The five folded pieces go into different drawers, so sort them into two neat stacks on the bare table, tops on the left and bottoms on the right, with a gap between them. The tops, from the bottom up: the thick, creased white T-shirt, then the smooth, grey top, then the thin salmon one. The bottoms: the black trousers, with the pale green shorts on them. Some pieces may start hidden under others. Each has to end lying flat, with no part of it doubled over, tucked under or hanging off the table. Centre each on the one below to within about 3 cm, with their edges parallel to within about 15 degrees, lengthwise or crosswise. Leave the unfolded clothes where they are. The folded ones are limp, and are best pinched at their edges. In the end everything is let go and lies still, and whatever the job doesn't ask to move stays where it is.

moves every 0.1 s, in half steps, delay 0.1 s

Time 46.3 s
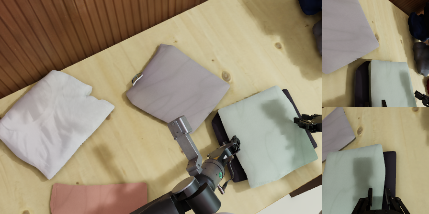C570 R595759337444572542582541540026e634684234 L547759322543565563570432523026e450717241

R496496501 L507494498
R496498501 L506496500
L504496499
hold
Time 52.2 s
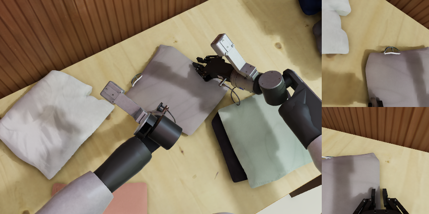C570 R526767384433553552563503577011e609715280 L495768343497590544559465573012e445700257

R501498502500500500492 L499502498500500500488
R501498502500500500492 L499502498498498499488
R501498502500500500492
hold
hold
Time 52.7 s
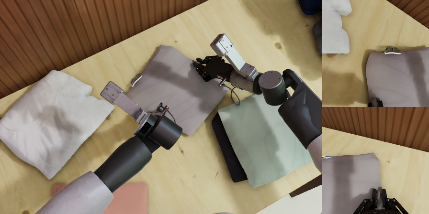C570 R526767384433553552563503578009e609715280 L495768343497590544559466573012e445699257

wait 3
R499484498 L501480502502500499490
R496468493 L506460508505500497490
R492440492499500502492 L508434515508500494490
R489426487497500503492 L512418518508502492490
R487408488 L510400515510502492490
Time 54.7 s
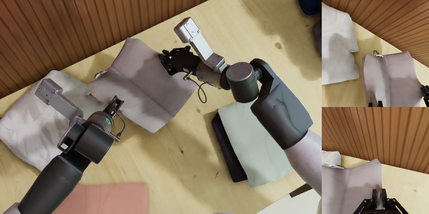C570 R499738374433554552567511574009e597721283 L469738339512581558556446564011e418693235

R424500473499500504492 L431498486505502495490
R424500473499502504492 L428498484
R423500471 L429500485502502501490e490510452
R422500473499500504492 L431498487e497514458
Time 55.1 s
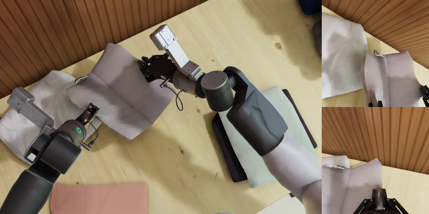C570 R485739370434554553568513572009e586725282 L455739335515580559556445562011e413693225

R424500473 L429500485500500500490
R424500473497500503492 L429500485
R424498475 L427498486499502504490
R422500473499502504492 L425500486496502505490e498506477
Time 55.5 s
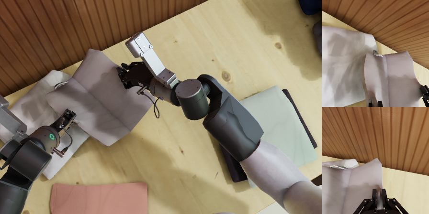C570 R472740366434554553569514571009e575727281 L441741331515581557557446562011e412693217

R424498473 L428498489498502506490e503512480
R423500471 L433502488497500503490
R424502475499500504492 L429504485495500505490
R428502476 L431502487496502507490
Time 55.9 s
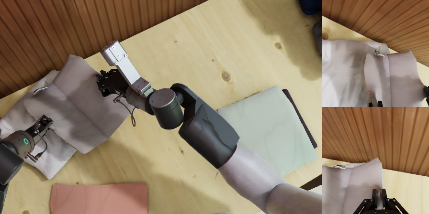C570 R458741361435554554570515570009e564727280 L427742327512583554560451563011e411693213

R435512478501502502492e466492510 L437512489495502511490e502506499
R439524481e475490514 L439524488492500512490e507514504
R453526483 L459526491492500508490
R470528490 L469528494494500509490
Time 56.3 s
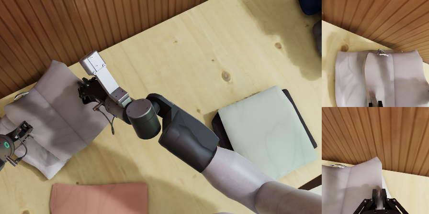C570 R446746358435553555571515569009e557726281 L414746324506587549564459565011e411693212

R480530497 L478530496495502509490
R486530496500500500492e502494515 L485530496494502507490
R485522494e505494520 L491526495495502505490
R492510498 L498514499
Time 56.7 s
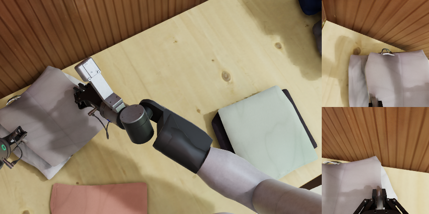C570 R443753357435553555571515569009e556725282 L408753322501590544567467567011e411694213

R496508499 L502510501
R496508499 L502514501499502502490e510514503
R498512499 L502516499e509516505
R499512502e510494517 L506514502498500499490
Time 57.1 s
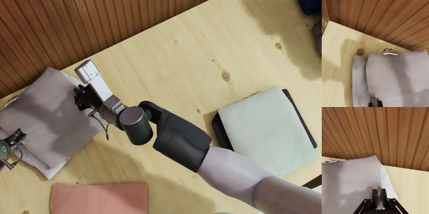C570 R443755357435553555571515569009e557725284 L407756321499590543567469567011e412695214

R499512502e511494522 L504512501
R501510504 L504512501499502502490
R501506502 L500510500
L502506499
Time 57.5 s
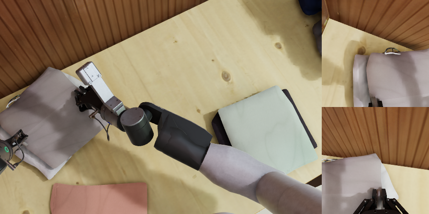C570 R443758358435553555571515569009e558724286 L407758321498591542568470567011e413696214

hold
hold
hold
R500500500500502500520 L502502501500500500518
R500500500500502500520 L502502501500500500518
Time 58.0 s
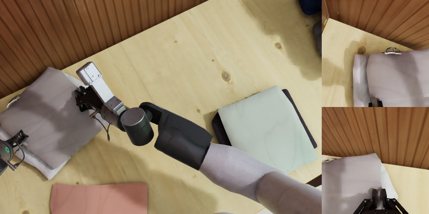C570 R443758358435553555571515569011e559724286 L407759321498591542568470567012e413696214

R497500497500500500515 L501500502500500500513
R495500495 L501496504
R495500495 L501496504
R497500495 L499496504
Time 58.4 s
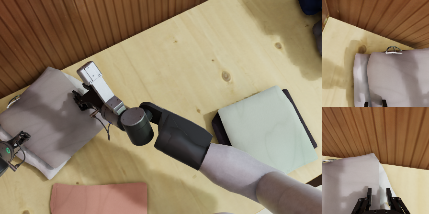C570 R443758358436553556571515569028e558724286 L407759321498591542568471567027e413697214

R497500497 L499496502
hold
hold
hold
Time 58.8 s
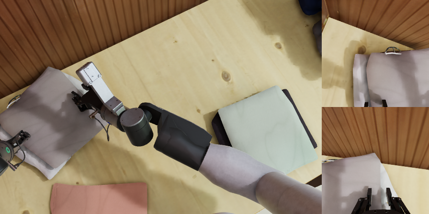C570 R443758358436553555571515569028e559724286 L407759321498591542568470567027e413696214

hold
R501480498500488500519 L500490500501506498518
R501462496498476501519 L500482500501512496518
R509450490499474502511 L496470501501514496511
R512450478501476502500 L496462501501514496500
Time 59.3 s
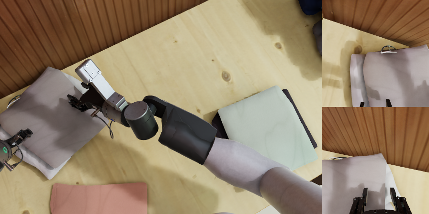C570 R442754356429553546562516576045e562723289 L408757321503591542571469563044e412695214

R514464456501476502500 L498460501501512496500
R518478441501476502500 L500464500501510496500
R517494453500484500500 L498476499501508498500
R517504451500486500500 L502484501501506498500
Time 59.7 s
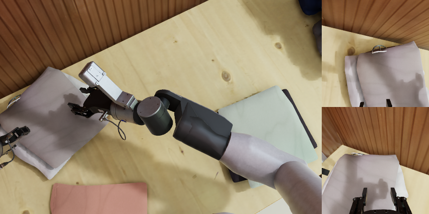C570 R445747347422552534549517586046e571722292 L408749321509590542576466556045e411692214

R517504436500482500500 L511486499501508498500
R520508435500484500500 L511486499501508498500
R520508435500484500500 L517488498501508496500
R519510431500482500500 L521492498501510496500
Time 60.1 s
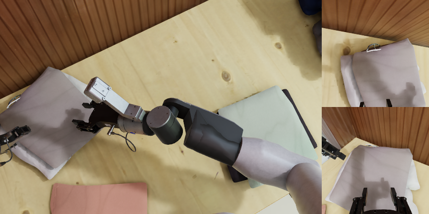C570 R448748335418551525538517591046e578722291 L410747321513590542578465552045e410691214

R519508437501484498500 L519494497501508498500
R520510435501484498500 L519494497499508498500
R521510431501482498500 L523496498499510498500e492484500
R520512435500484500500 L521496499501508498500e492482500
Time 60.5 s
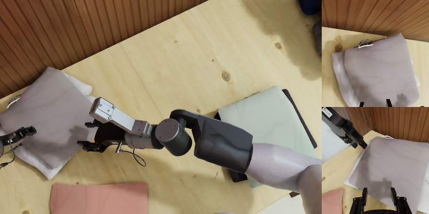C570 R451749321416552515527516595046e584722290 L415745320518590541580463547045e410690214

R519516437502486501500e529500485 L519496497500506500500
R520524433502484499500 L524496496501508498500
R517524436501484498500 L524498496501508498500
R517532445502484499500 L522498496499506498500
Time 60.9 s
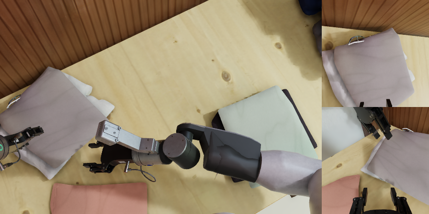C570 R454752308414551506516515598046e590721288 L419744320521589540582461542045e409688214

R517542446502484499500 L526498495499508498500
R516544455501486498500 L521496498501508498500e492484500
R513542468501488498500 L521496498501506498500e492480500
R510542478502488499500 L514498495500504500500
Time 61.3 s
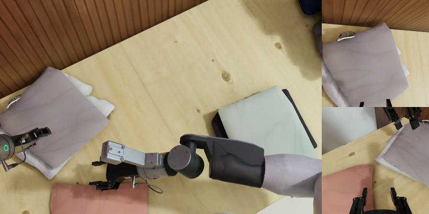C570 R457759298414551498505514599046e593720287 L424743320525589539583460538045e408687214

R509538484502490499500 L515498498500504500500
R507530489501492498500 L511500497498504499500
R504516495 L507500498
R502514501502498499500 L506500500
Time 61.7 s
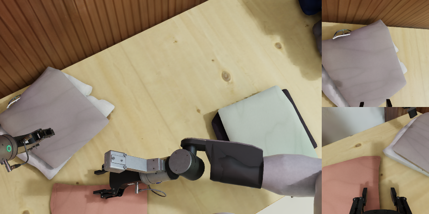C570 R458766294415552492499513599046e594720288 L426743319526589538584459536045e407686214

R502514501 L506500500e494484500
R501516498500498500500 L508500500e494482500
R501516498 L502500499
R501514498500496500500 L505500497
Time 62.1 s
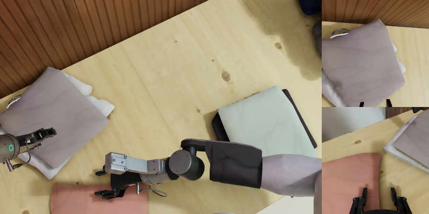C570 R458769294415552491498512599046e593720288 L428742319526589538584459536045e407684214

R501514498 L507500498500502500500
R500510500 L504500499
R502508501
R502508501
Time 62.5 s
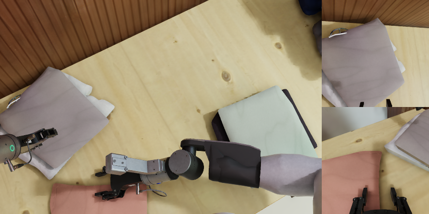C570 R458770294415552490496512599046e593720288 L428742319527589538584459536045e407684214

R502508501
R504506499
R504506499
R504506499
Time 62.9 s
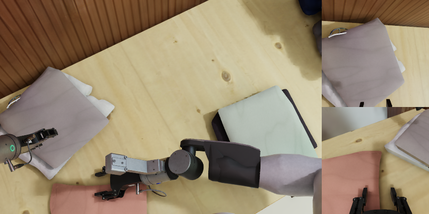C570 R458770294415552490496512599046e593720288 L428742319527589538584459536045e407684214

R504506499
R504506499
R504506499
R504506501
R504506501501500498460
R504504501501500498460
R504506507501502498467
R504508501501500498485
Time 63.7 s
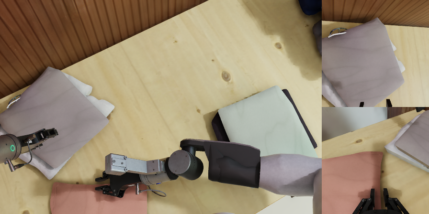C570 R458770294415551490496512599013e593720288 L429742319527589538584459536045e407684214

R504506499501500498491
R504506499499500498491
R504506499499500498491
R502506499
R502504499
R502504499
R502504499
R502504499
R502504499
R502504499
R502504499
R512500508501504498491 L514504495501504498500
R521494514501508498491 L528510489501508498500
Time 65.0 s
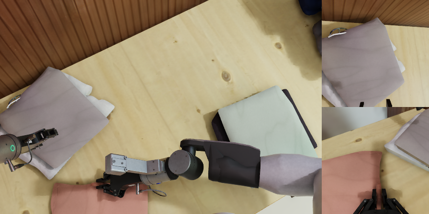C570 R458770294415552491496512599010e593720288 L429742319527589538584459535045e407684214

R536494528500516500491 L542516482499508498500
R543492539500520500491 L549520478499506498500
R550494545500524500491 L557522474
R555494548499528502491 L561522473498502499500
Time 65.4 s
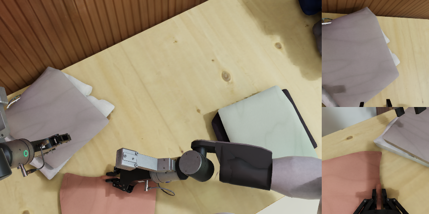C570 R465770299415553500507512599010e600718286 L438745316530588537585458531045e407685213

R558494547499528502491 L564524472498502501500e502506494
R556494546499526502491 L565522474498500501500
R554494546499528502491 L564524472497496503500
R554494546499528502491 L566522472497494503500
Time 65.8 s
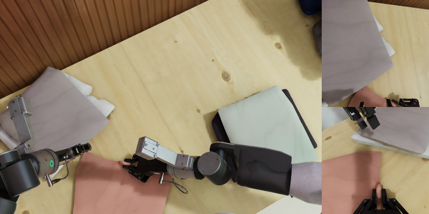C570 R477770309417553517527512596010e609715281 L450749311528589536586460532045e408687212

R555494542499526502491 L568522473497494503500
R554494544500528500491e530490467 L567522475496492505500
R555494542500528500491e525492463 L568522473496490505500e522540512
R553494541499528502491 L569522473496488505500e525542515
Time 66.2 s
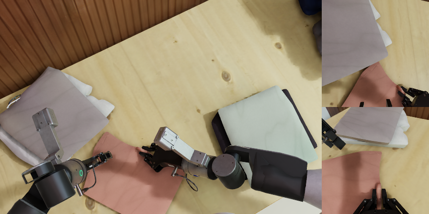C570 R487770317421553531543511590010e615712276 L461753307522591536585464538045e410691213

R551494541499528502491 L563526476496486505500
R551494541499528502491 L556532478496486505500
R548494536501524502491 L542542482496484505500
R542496530501522502491 L531544486495484505500
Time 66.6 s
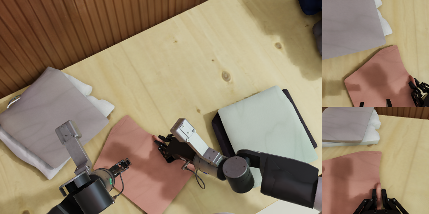C570 R499770326429553547561512578010e619710270 L473759303512592537582470549045e415699217

R524496519499514502491 L517532490495490503500e506502522
R511496511499508502491 L508528494497492503500e500492523
R509496513499508502491 L496526501498490508500
R509496513499508502491 L499528498498490506500
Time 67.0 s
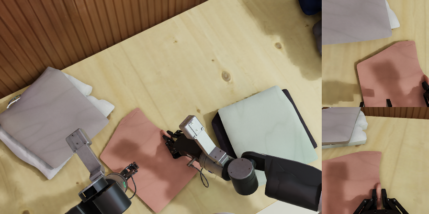C570 R504770329433553553567512573010e620709268 L476765301506593536578474556045e418701221

R508496510 L502522499499492504500
R506496508 L502518494e497488518
R504496507 L501514498498496501500e493482519
R502496507 L493514502
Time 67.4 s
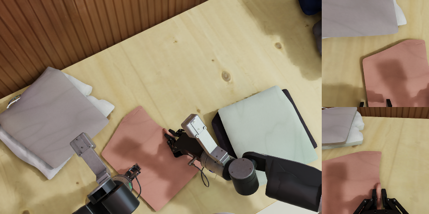C570 R505770330434553554569512572010e621709268 L476769301502594535576476560045e419702223

R501496504 L498516499
R501496504 L499516498499496502500
R501496504 L497516495e496488514
R499496504 L498516491e494486513
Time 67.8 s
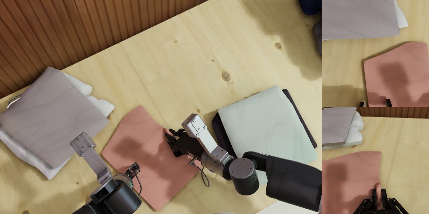C570 R505770330435553554569512571010e621709268 L476770302501593536575476561045e419701225

L496516491
R500500500 L500500500500500500500
L500500500
L496498501
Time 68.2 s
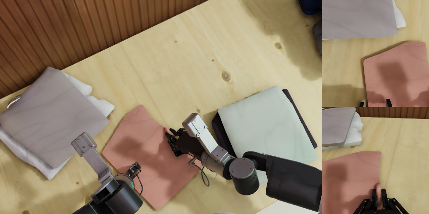C570 R505770330435553554569512571010e621709268 L477769302501593537576476560045e419700226

L495498496
L498496499
hold
hold
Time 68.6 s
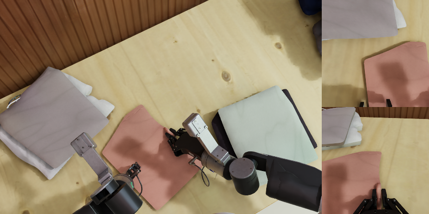C570 R506770330435553555569512571010e621709268 L477769302501593537576476561045e419700225

L497502497498498499487
L496504493496496501487
L496506493496496501492
L498508493e492482514
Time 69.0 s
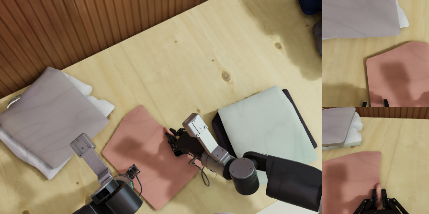C570 R506770330435552555569512571010e621709268 L476769301500594535575477562033e418700226

L497510495e489476518
L492506500
L496504499
L496504499
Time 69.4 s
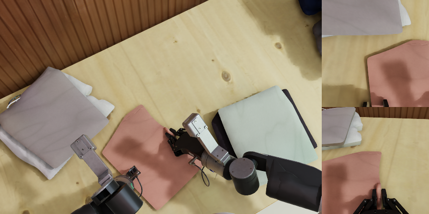C570 R506770330435552555569512571010e621709268 L476770300500594535575477562032e417697228

L496504499
L496504499
L496504499
L496504499
L496502499
L499502498
L499502498498498501467
L499502498498498501467
L497504497498500499481
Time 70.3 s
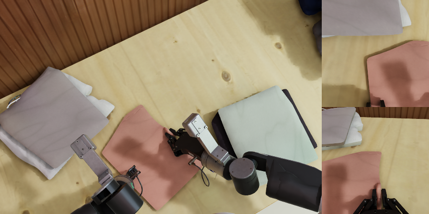C570 R505770330434552554569512571010e621709267 L476771301499594534574477563015e417697228

L501502498498502499490
L501500498500500500490
L501500498500500500490
hold
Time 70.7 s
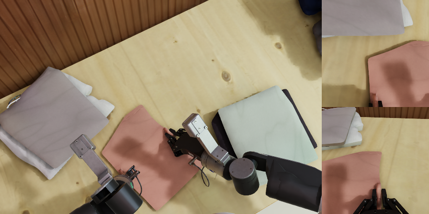C570 R505770330434552554569512571010e621709267 L476771301499594534574478563010e417697228

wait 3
R497482497497500503492 L505480504
R491464494494500507492 L509458506502500499490
R491436495495500509492 L514428516507500496490
R488418492494500513492 L518414517508502494490
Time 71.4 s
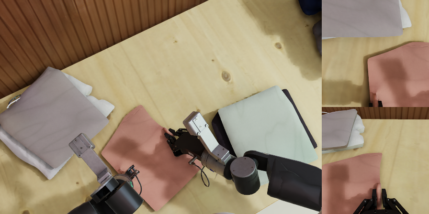C570 R505766329433553553569517571010e622708268 L476766300499594533574478564010e417696229

R491400495494500513491 L516398517510502494491e482456520
R494390498494500513492 L511388513510500494491e478448519
R481396507494500515491 L493394519512502495491
R470410512491502516491e486516498 L480406521512502495491
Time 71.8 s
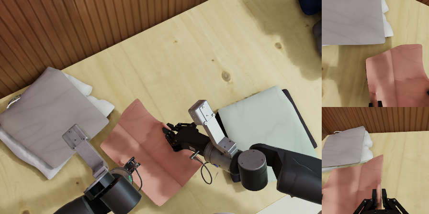C570 R503747327429550550567527569010e625704269 L477748302503593537573473563010e413689230

R449434521491502518491e461544500 L456434525512500495491
R435452526490502520492 L442456532512500495491
R446470523493502517491 L451476522507498496491
R444482524496502515491 L448486523507498498491
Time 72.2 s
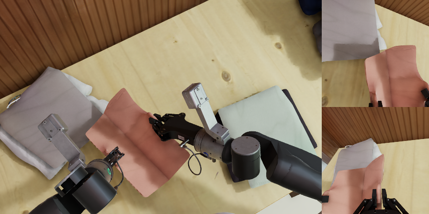C570 R493737331424546547564540566010e618711269 L469737306506591542572467561010e408682224

R434492523492502514492 L439492527507498498491
R427492526492500514492 L431496527505498497491
R452490518497500510492 L455494519
R452490518498500508492 L455494519504498499491
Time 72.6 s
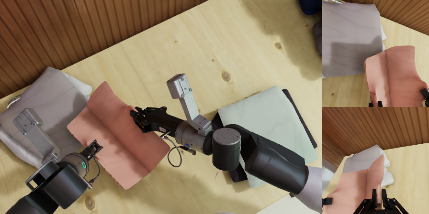C570 R482736335421542545561548563010e607719272 L457737310507589544572464560010e406680217

R438494523496500507492 L445494527
R428494528496500507491 L431496527
R454492518498500506492 L457494520e501508488
R454492518 L457496520e502512492
